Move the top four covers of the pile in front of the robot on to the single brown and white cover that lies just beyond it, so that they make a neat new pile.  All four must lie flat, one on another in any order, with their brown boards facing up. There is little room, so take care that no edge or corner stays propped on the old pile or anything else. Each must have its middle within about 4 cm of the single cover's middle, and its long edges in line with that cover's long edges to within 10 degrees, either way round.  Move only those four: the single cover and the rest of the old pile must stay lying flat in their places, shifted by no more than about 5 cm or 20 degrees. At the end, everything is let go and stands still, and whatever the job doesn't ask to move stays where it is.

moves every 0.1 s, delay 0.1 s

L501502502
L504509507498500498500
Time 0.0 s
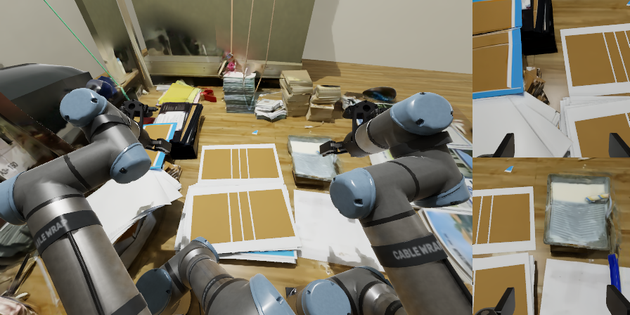C548 R585617360502586551600500496088 L432620368503588548600501493087

L511521516496500496500
L519535525492500494500
L531551535489499492500
L545567541486499491500
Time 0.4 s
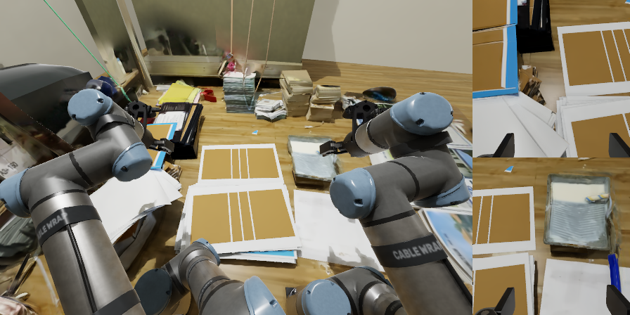C548 R585617360502586551600500496088 L434625371506589546600498493087

L561582545483498491500
L578596543481498493500
L566577532485498495500
L578585526484498497500
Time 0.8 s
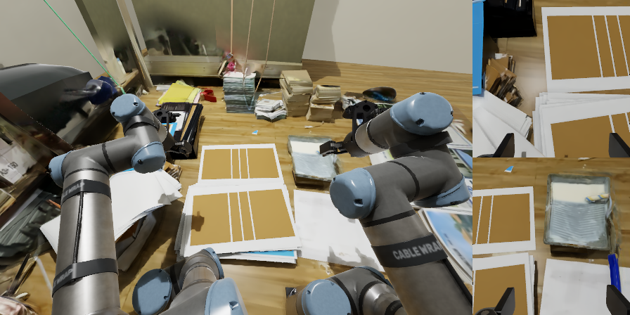C548 R585617360502586551600500496088 L447643381512593534599489495087

L589593517484498499500
L573576511487499500500
L585586502486499502500
L593593491486498504500
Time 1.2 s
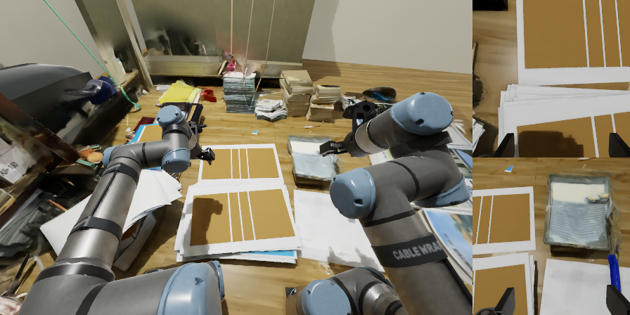C548 R585617360502586551600500496088 L466663386513597522599487498087

L576575490489499504500
L582582480489498506500
L583583471490498507500
L583586462491498508500
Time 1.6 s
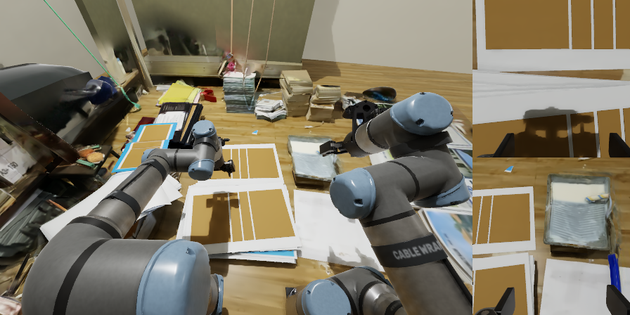C548 R585617360502586551600500496088 L486683384510599512600490500087

L578582458492499508500
L566571459494499508500
L548554466496500506500
L531535477498500504500
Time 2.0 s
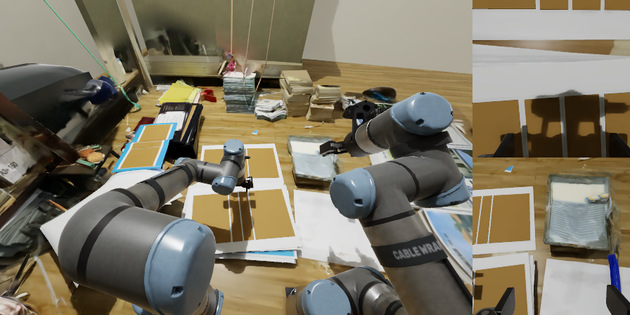C548 R585617360502586551600500496088 L505702375503600505600497502087

L517521486
L509511493
L504505496
L502503498
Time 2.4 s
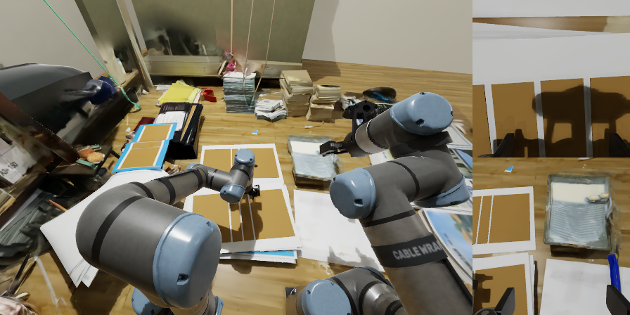C548 R585617360502586551600500496088 L510708370501600504600499502087

hold
hold
hold
hold
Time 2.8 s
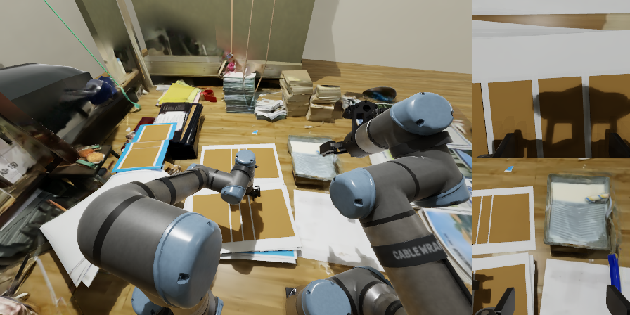C548 R585617360502586551600500496088 L511709370500600503600500502087

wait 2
L500501501
L500503501
L500504501
L500505501
L499505501
L499505501
L499504501
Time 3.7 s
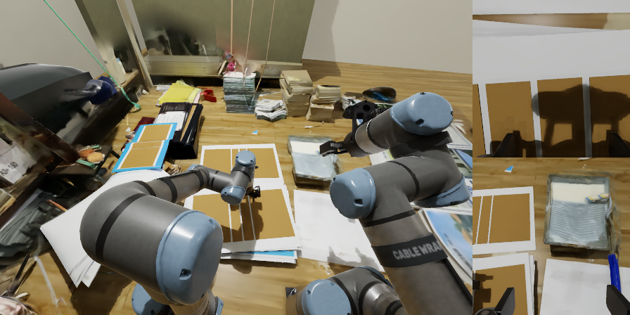C548 R585617360502586551600500496088 L511710370500600503600500502087

L500504500
L500503500
L500504500
L500504500
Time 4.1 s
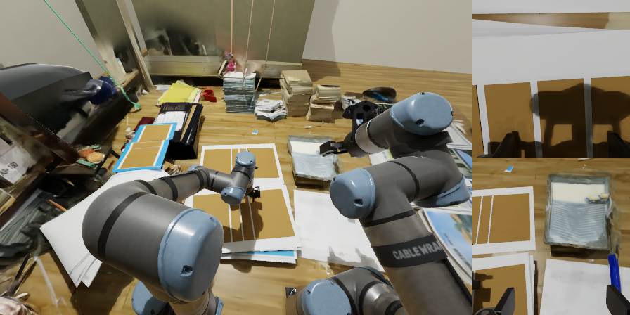C548 R585617360502586551600500496088 L511711370500600503600500502087

L500503500
L500503500
L500503500
L500504500
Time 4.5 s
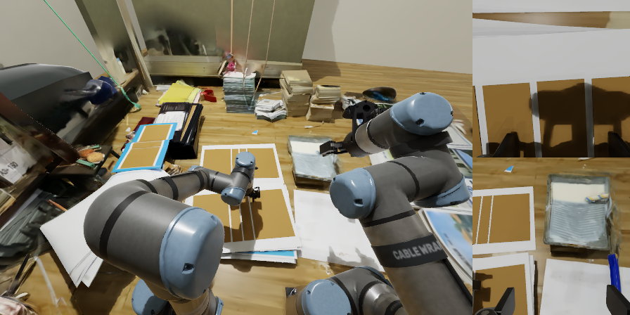C548 R585617360502586551600500496088 L511712370500600503600500502087

L500504500
L500504500
L500503500
hold
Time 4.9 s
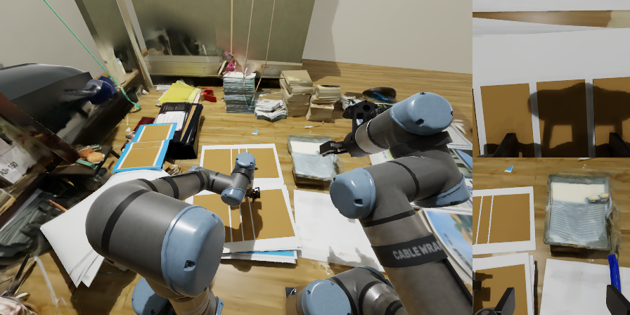C548 R585617360502586551600500496088 L511713370500600503600500502087

hold
hold
hold
hold
L500502500
L500502500
L500502500
L500502499
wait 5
L501497502
L503494504
L507493509
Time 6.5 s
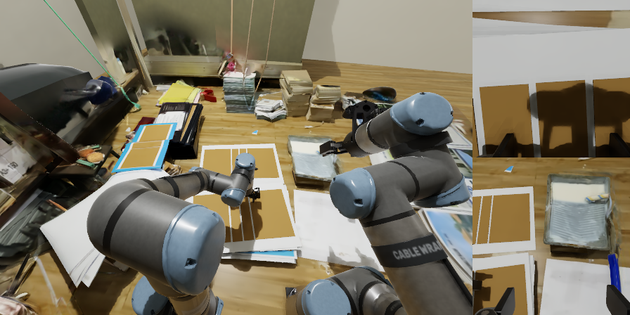C548 R585617360502586551600500496088 L511713371500600504600500502088

L510493514
L510495513
L511496515
L512497516
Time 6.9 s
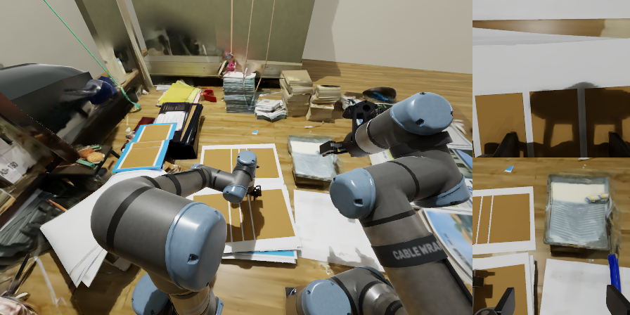C548 R585617360502586551600500496088 L513712373500600503600500502087

L511498514
L512498515
L512498516
L511498514
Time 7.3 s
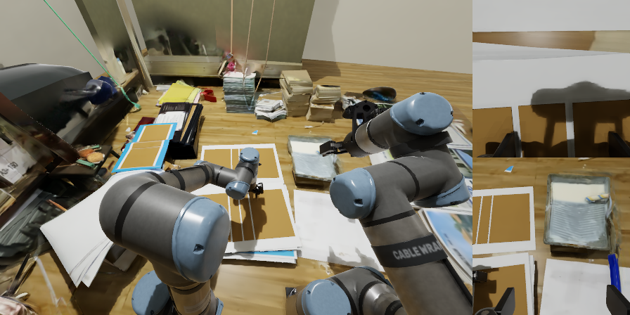C548 R585617360502586551600500496088 L515712376500600503600500502087

L512498515
L512499516
L511499514
L511499515
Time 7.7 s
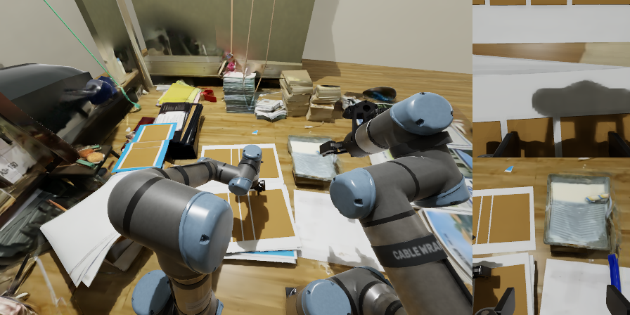C548 R585617360502586551600500496088 L518712380500600503600500502087

L512499516
L511499514
L512499516
L512499517
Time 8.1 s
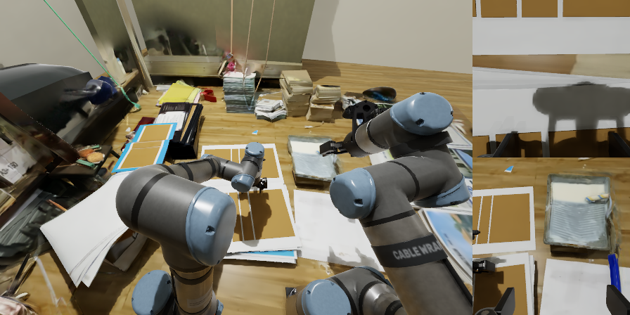C548 R585617360502586551600500496088 L521712384500600503600500502087

L511499514
L512499515
L512499516
L511499514
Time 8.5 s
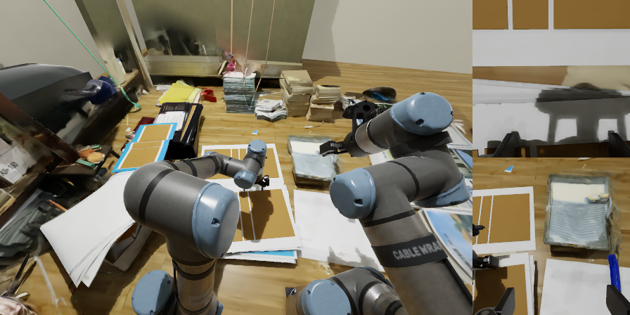C548 R585617360502586551600500496088 L523712387500600503600500502087

L511499515
L512499516
L511499514
L512499515
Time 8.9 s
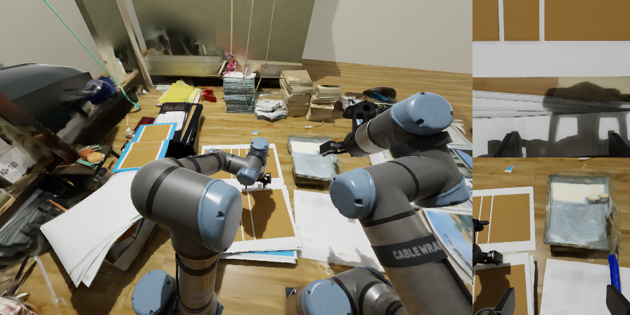C548 R585617360502586551600500496088 L526712391500600503600500502087

L512499516
L511499514
L511499516
L512499517
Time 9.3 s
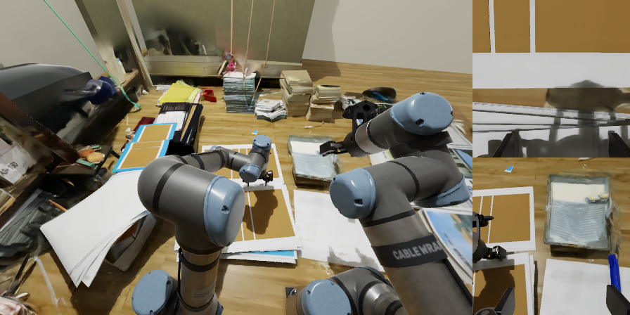C548 R585617360502586551600500496088 L529712394500600503600500502087

L510499514
L511499515
L512499516
L510499514
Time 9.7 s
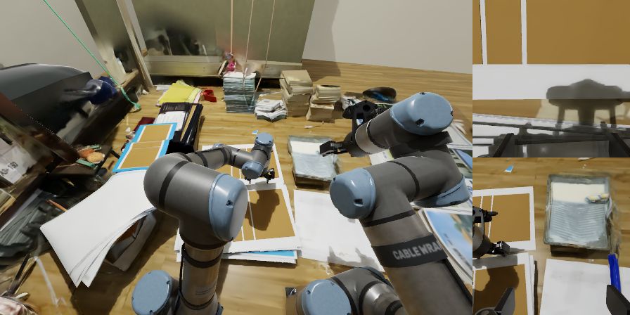C548 R585617360502586551600500496088 L531712398500600503600500502087

L510500516
L510501517
L508501515
L506506512
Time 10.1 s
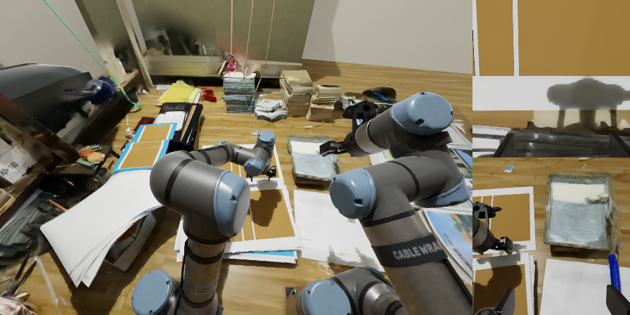C548 R585617360502586551600500496088 L534712402500600503600500502087

L504511510
L502511507
L502510504
L501508502
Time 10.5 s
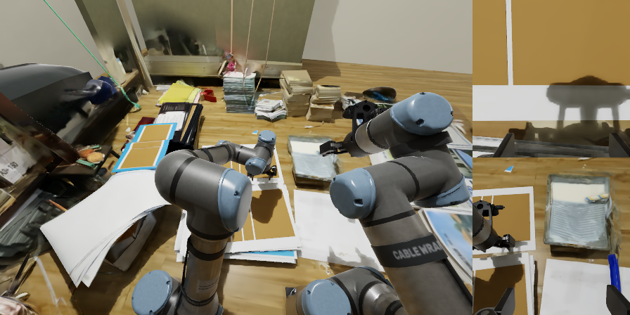C548 R585617360502586551600500496088 L535714404500600503600500502087

L501505500
L500503498
L500502494
L500502491
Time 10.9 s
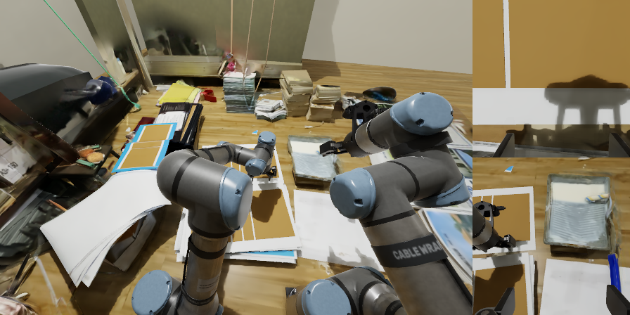C548 R585617360502586551600500496088 L535716404500600503600500502087

L501501489
L501499488
L501498488
L501498487
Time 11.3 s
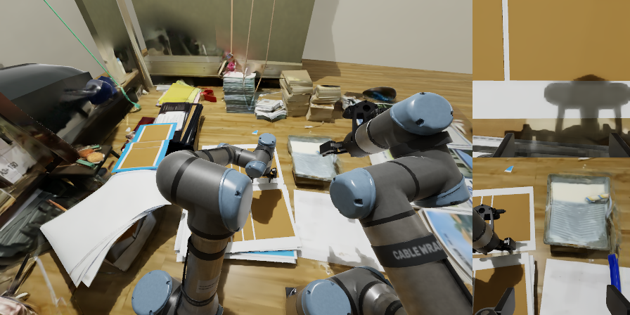C548 R585617360502586551600500496088 L535717402500600503600500502087

L502497487
L503497486500501500500
L504497485500502500500
L505497485500503500500
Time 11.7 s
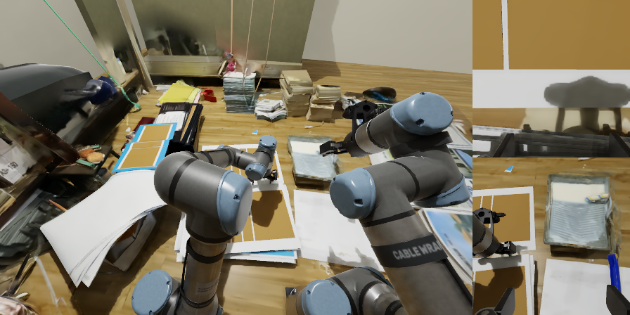C548 R585617360502586551600500496088 L535716399500600503600500502087

L506498484500503500500
L506498484500504500500
L506498484500504500500
L505498484500504500500
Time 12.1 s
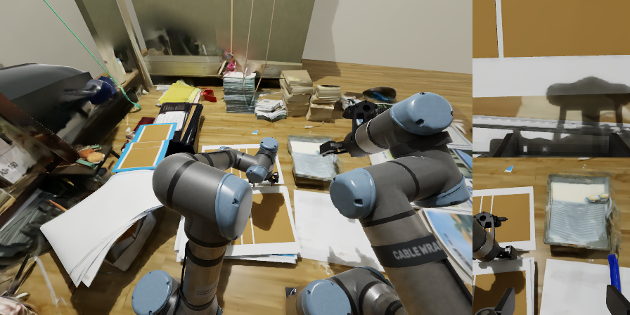C548 R585617360502586551600500496088 L536716395500600503600500499087

L505498484500504500500
L505498484500503500500
L505499483500503500500
L505499483500503500500
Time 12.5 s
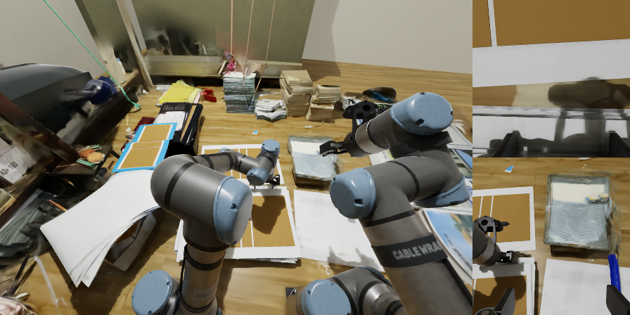C548 R585617360502586551600500496088 L537716391500600503600500496087

L505499483500503500500
L505499483500504500500
L505499482500504500500
L505499482500504500500
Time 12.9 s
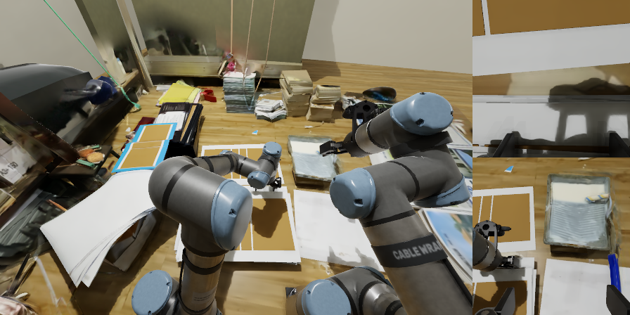C548 R585617360502586551600500496088 L538716388500600503600500494088

L505499482500503500500
L504500482500503500500
L504500482500503500500
L504500482500503500500
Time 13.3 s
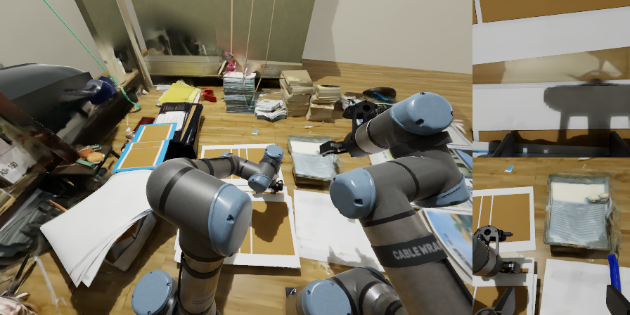C548 R585617360502586551600500496088 L540716384500600504600500491088

L504500482500504500500
L504500482500504500500
L503499486500503500500
L502499490
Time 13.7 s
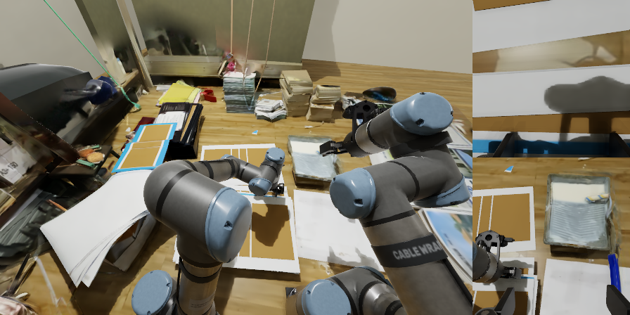C548 R585617360502586551600500496088 L540716380501600504599500488088

L501498497
L501497503
L501492506
L501487507
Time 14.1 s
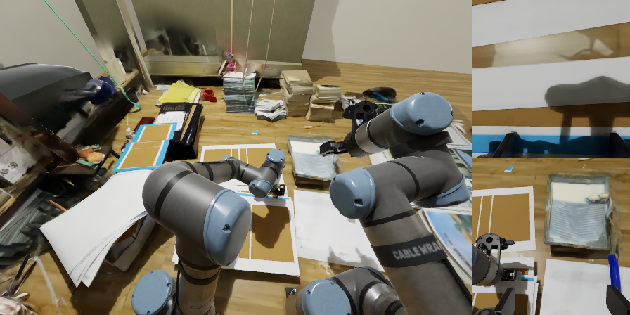C548 R585617360502586551600500496088 L541716378500600504599500487088

L501481507
L501478505
L501480503
L500479501
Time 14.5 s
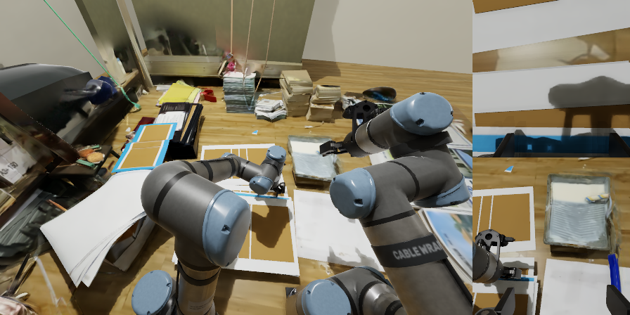C548 R585617360502586551600500496088 L541713380500600503599500487087

L500478499
L500482499
L500486500
L500491500
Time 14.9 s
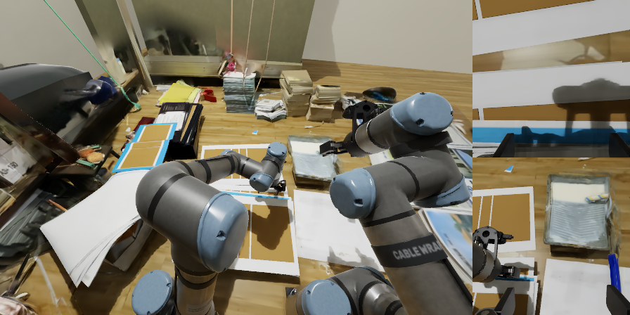C548 R585617360502586551600500496088 L541708380500600503599500487087

L501494500
L501496500
L501497501
L501497501
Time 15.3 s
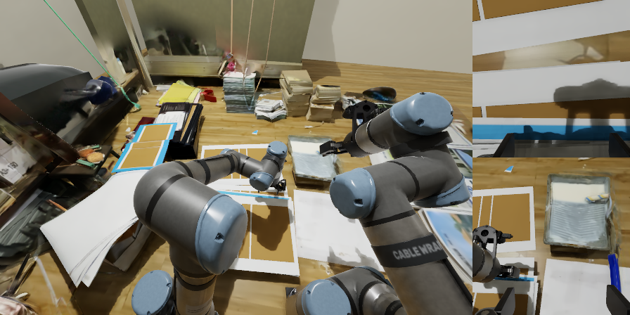C548 R585617360502586551600500496088 L541707380500600503599500487087

L500498500
hold
hold
hold
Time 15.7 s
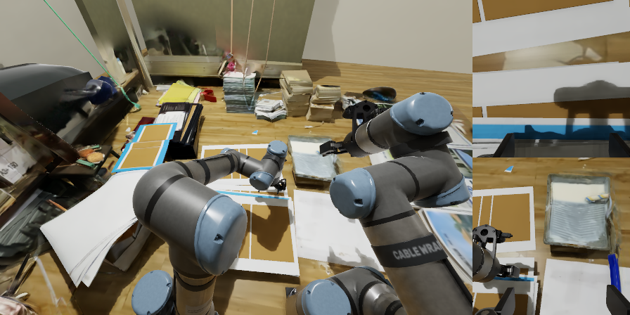C548 R585617360502586551600500496088 L541706380501600504599500487087

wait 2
L500500490499502501500
L499496464500506505500
L495490426501513511500
L486485385502522517500
L486487399502519515500
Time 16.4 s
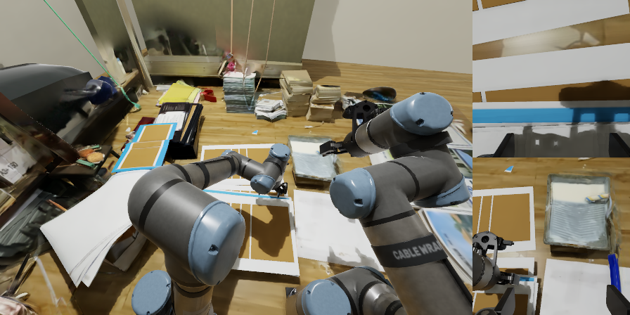C548 R585617360502586551600500496088 L541705372497600504598504482087

L471484376504525519500
L452484361506531523500
L457487387506526519500
L438487378508531522500
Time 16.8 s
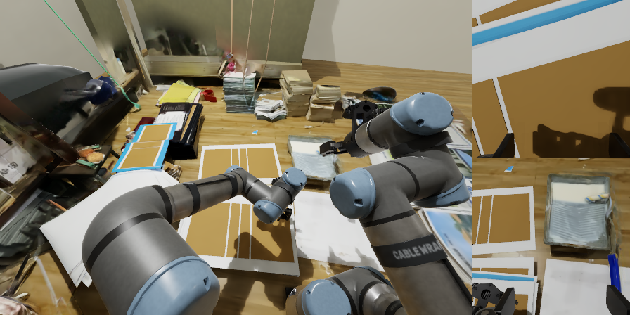C548 R585617360502586551600500496088 L535702342483598509591519463087

L450491414507523516500
L434492409509528519500
L422493411511531520500
L413495415512534521500
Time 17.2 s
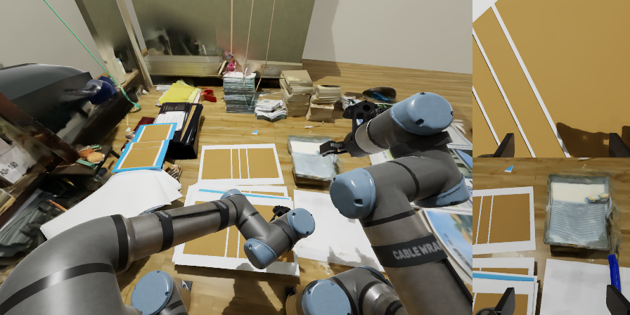C548 R585617360502586551600500496088 L521699317471593521576536446087

L415497429512532519500
L431499449510526515500
L453500469507518510500
L472500483504511506500
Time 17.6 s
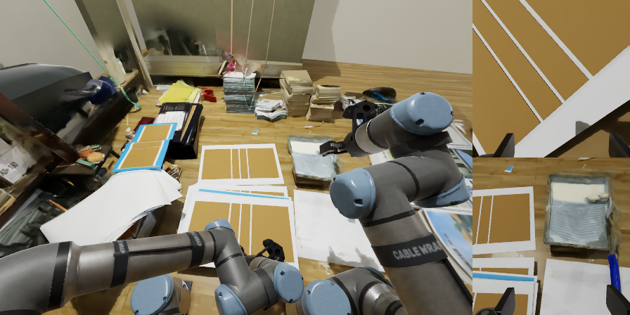C548 R585617360502586551600500496088 L501698299464585538553552433087

L486500492502506503500
L493500497501503501500
L497500499
hold
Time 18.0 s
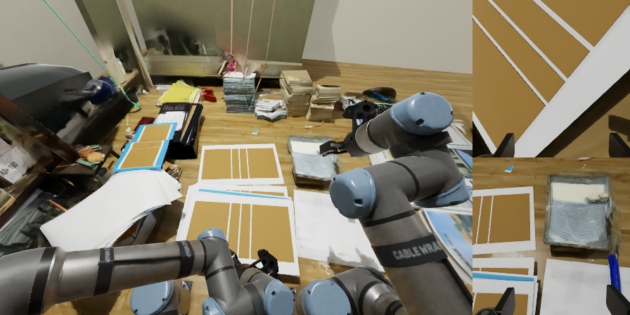C548 R585617360502586551600500496088 L496698296464583542547555431087

hold
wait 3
L500501500502501501500
L498504501507505505500
L496507502514511509500
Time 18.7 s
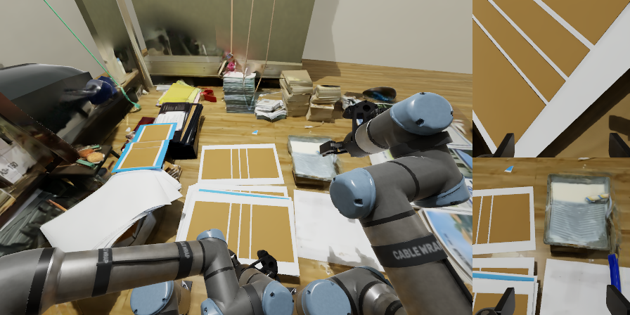C548 R585617360502586551600500496088 L496698296464583543546556431087

L496508502522518513500
L500507502530526514500
L506504499536533514500
L513499495539537511500
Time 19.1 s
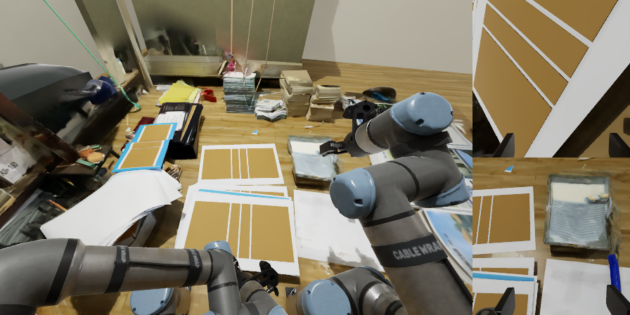C548 R585617360502586551600500496088 L495700297464571561531571436087

L520495490538539508500
L522493486534537505500
L520493486526530503500
L514495488517520501500
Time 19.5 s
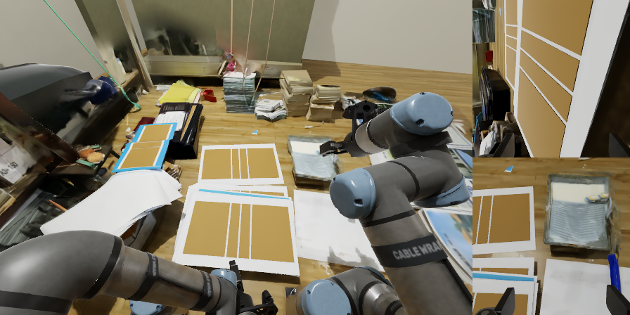C548 R585617360502586551600500496088 L499699295483545588508589456087

L509497492510512500500
L505499496505506500500
L502499498502503500500
hold
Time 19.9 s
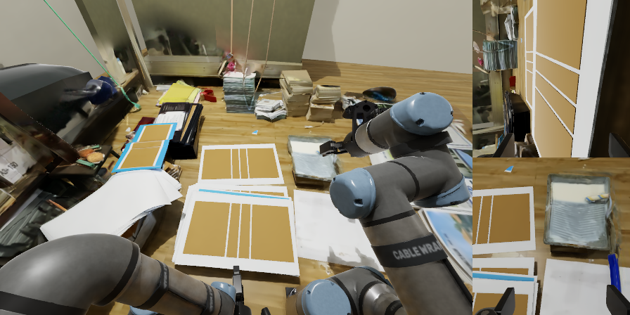C548 R585617360502586551600500496088 L502698293495535594502594465087

hold
hold
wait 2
L500505503500500500491
L500510506500500500491
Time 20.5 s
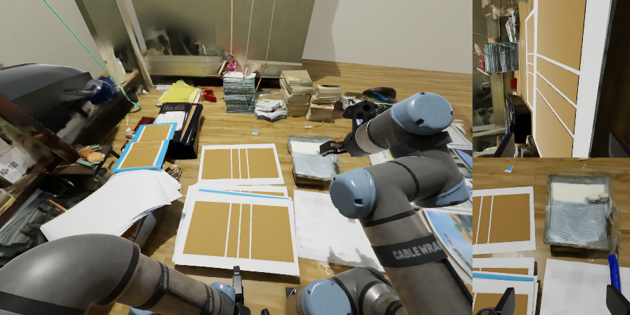C548 R585617360502586551600500496088 L502698292496534594501594466087

L500515508500500500481
L500518510500500500481
L500519511500500500479
L500519512500499500481
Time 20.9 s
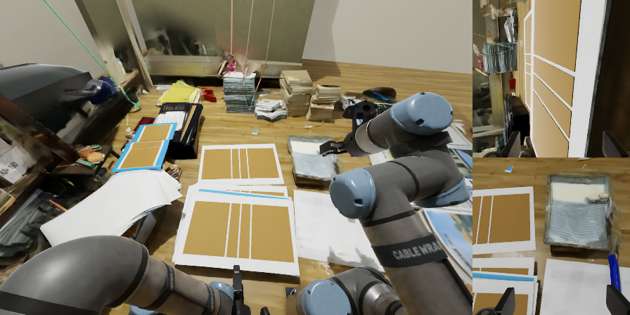C548 R585617360502586551600500496088 L502701294496534594502594466074

L500519513500499500480
L500519513500499500482
L500519514500500500482
L500518515500500500483
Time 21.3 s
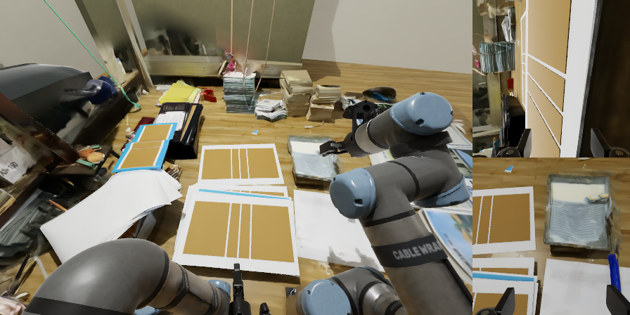C548 R585617360502586551600500496088 L502706297496534594502594466055

L500516517500500500488
L499513518500500500490
L499510520500500500495
L498507521
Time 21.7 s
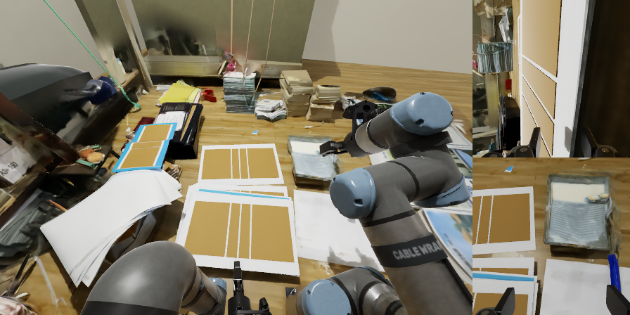C548 R585617360502586551600500496088 L502710301496535594502594466041

L498504516500500501486
L499502510500500501486
L499500505500500501473
L500500501500500500473
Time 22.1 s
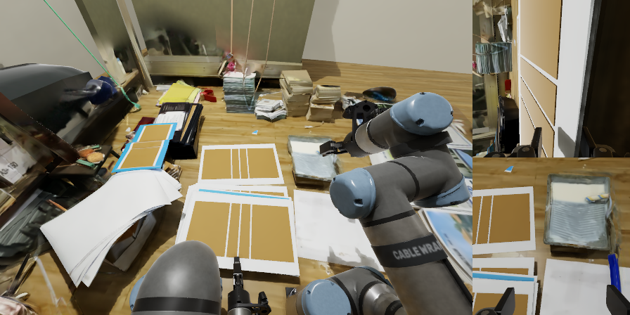C548 R585617360502586551600500496088 L502711305496535594501594465034

L500499500500500500471
L500499499500500500473
L500500499500500500480
L500500499500500500481
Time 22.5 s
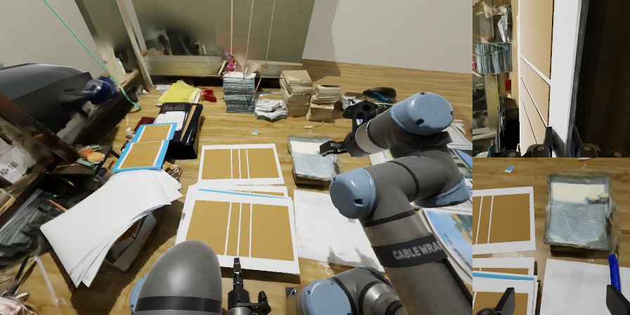C548 R585617360502586551600500496088 L502711305496535594501594465019

L500500494500500500481
L501500490
L501500485
L502500483
